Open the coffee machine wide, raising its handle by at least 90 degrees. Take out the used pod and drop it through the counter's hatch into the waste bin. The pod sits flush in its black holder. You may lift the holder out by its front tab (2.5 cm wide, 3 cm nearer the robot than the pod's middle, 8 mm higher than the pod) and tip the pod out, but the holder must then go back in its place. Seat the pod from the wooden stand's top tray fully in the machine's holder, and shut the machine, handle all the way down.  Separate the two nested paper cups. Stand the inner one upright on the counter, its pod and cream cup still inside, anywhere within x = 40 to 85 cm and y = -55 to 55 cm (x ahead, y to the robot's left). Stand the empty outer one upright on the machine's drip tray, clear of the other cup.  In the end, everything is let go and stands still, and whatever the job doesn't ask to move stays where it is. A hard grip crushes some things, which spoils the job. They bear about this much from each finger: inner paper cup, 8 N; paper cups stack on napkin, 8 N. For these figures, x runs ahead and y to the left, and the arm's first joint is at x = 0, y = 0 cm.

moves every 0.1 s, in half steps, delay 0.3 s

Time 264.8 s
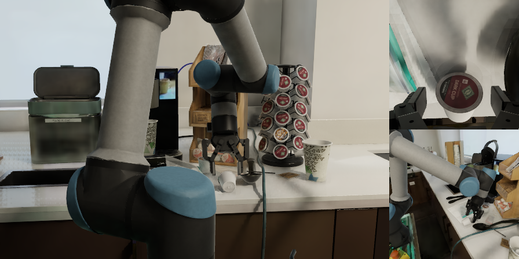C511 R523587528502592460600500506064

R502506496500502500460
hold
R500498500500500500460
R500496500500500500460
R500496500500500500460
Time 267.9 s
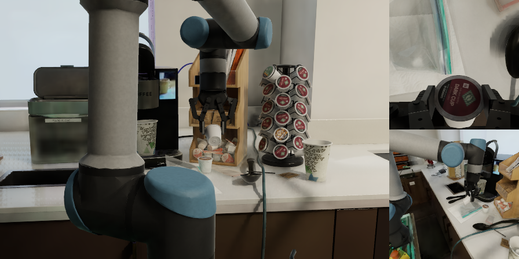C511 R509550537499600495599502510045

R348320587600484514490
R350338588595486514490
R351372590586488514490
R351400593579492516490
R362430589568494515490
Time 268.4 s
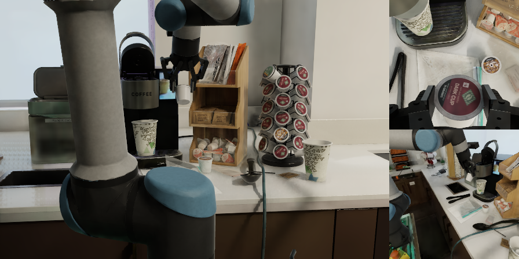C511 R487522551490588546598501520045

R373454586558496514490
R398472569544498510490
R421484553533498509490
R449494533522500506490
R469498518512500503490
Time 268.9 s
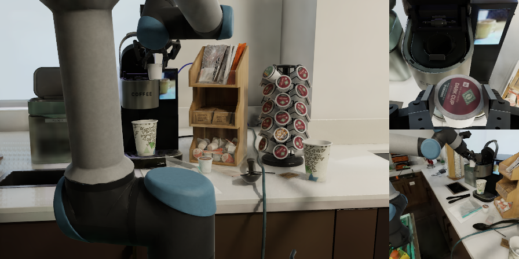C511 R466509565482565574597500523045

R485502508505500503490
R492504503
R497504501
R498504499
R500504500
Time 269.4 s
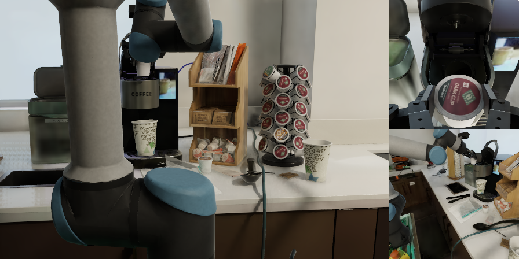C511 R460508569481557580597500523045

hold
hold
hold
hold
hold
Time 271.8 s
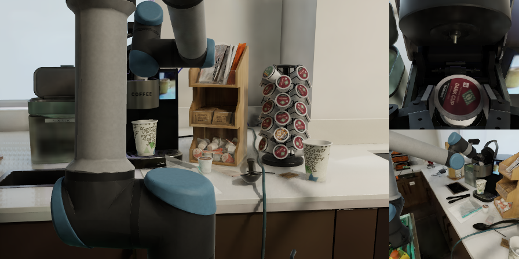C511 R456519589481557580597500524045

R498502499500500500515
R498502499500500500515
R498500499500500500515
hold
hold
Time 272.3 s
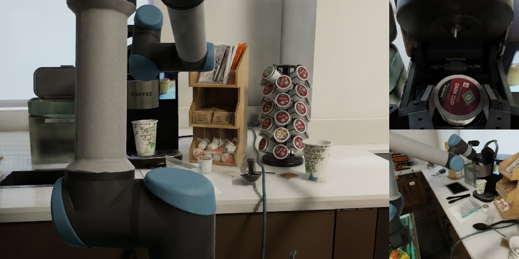C511 R456520589481557580597500524060

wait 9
R502492492
R504484482
R509462462498500499460
R514440442498500499460
R514392447490500498460
R513352455480500495490
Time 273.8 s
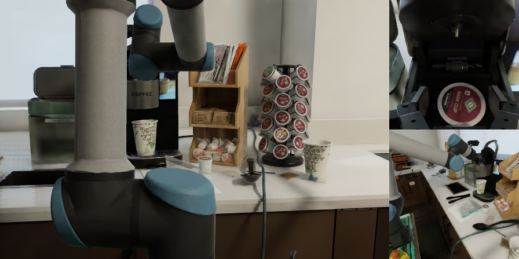C511 R456519587481557580597500524060

R506326483474502494460
R500310509469502492466
R488326558470502493479
R475346599470500493480
R465374643472500493488
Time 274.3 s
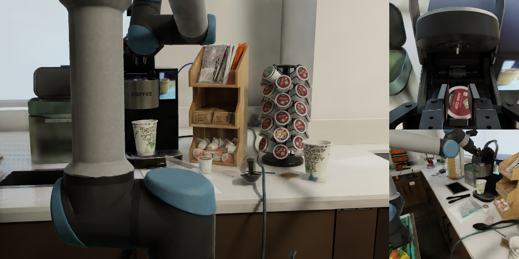C511 R457501582482564575597500523020

R457396674474500494500
R454424684478500494500
R453446686480500495500
R459488660487500496500
R465526634490500498499
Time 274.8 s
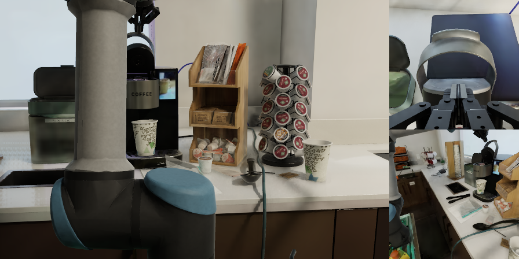C511 R453480601485575564597500523001

R475548590
R483558558
R489546532
R494530517
R497518507
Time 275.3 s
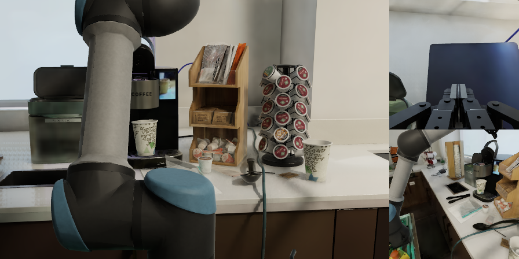C511 R448480622486579560597500523001

R498510504
R499506502
R499504502
hold
hold
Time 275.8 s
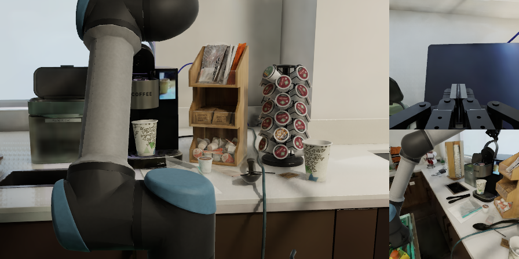C511 R447484624486579560597500523001

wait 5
R505490480503500499499
R510482460504500500499
R517476433506500501499
R522470408508500502499
R527474393510500502499
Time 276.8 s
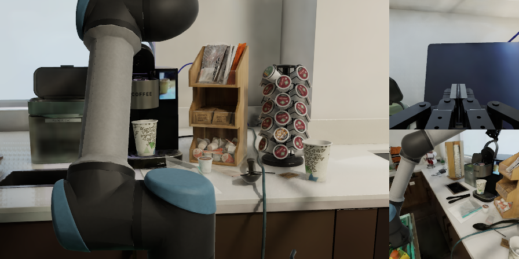C511 R447484623486579560597500523001

R530478381512500503499
R532488378512500503499
R533498376512500503499
R533512376512500503499
R534524379510500502499
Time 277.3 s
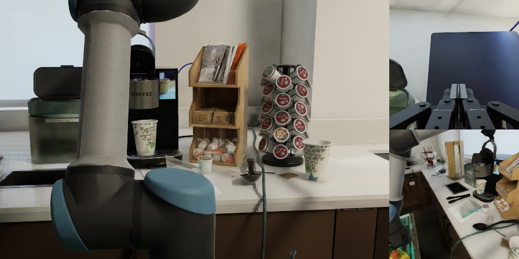C511 R450481609485576563597500523001

R532538382512500503499
R529550388513500502499
R528562394513500502499
R527572402513500502499
R525582410512500503499
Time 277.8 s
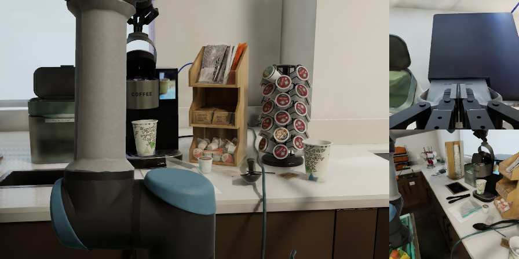C511 R454485592484572567597500523001

R524590418512500503499
R519592432510500502499
R517590442510500502499
R513582455508500502499
R510574465508500502499
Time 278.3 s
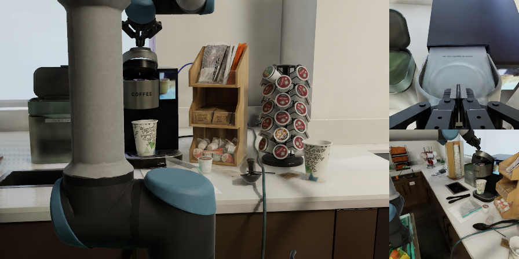C511 R457497579483568571597500523001

R508560475506500501499
R507546481
R506530487
R506516492
R505508494
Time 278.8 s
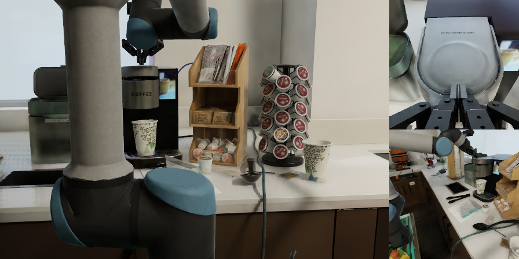C511 R459509573482565574597500523001

R504504495
R504504495
R504504495
R504504495
R504504495
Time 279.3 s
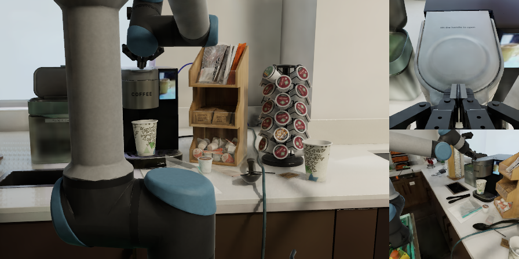C511 R459510573482564575597500524001

R504504497
R504504497
R504504497
R505504498
R504504497
R507492490
R509482482
R514460456500502500540
R518440435500500500540
R523436400502500501540
R530438372502500501540
R527450378502500501540
R524460390502500501540
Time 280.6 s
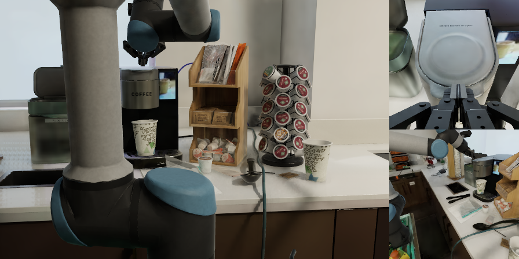C511 R461506567482565574597500523012

R516474424500500500540
R509482453500500500540
R505488476500500500536
R502492487503500499523
R501494494503500499509
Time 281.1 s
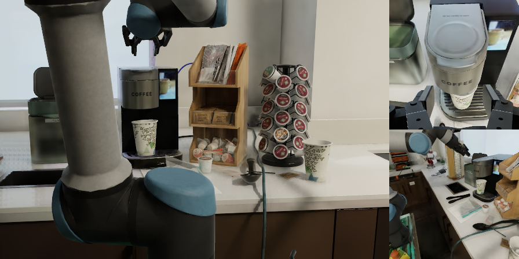C511 R464500551482565574597500523062

R499494497
R500494500
R500496500
hold
hold
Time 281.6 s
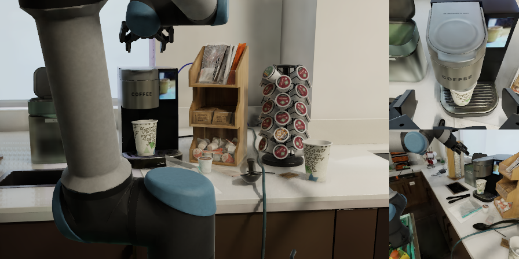C511 R465499549482564574597500523085

hold
hold
hold
hold
hold
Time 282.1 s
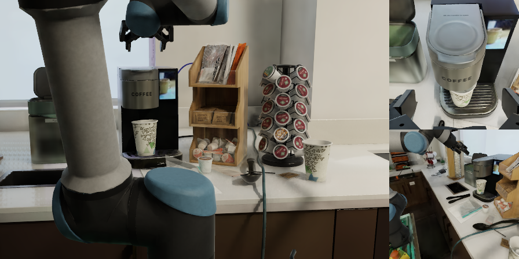C511 R465499550483564575597500523085

hold
hold
hold
hold
hold
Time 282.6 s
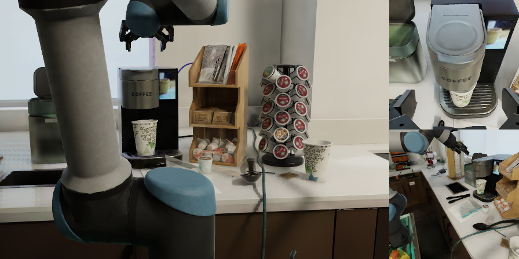C511 R465499550483564575597500523085

hold
hold
hold
hold
hold
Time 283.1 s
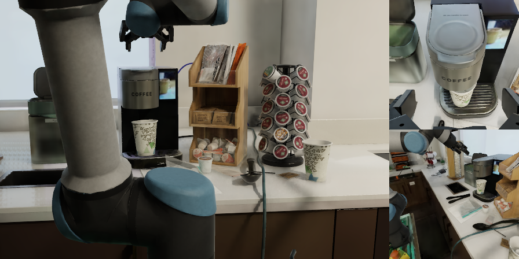C511 R465499550483564575597500523085

done
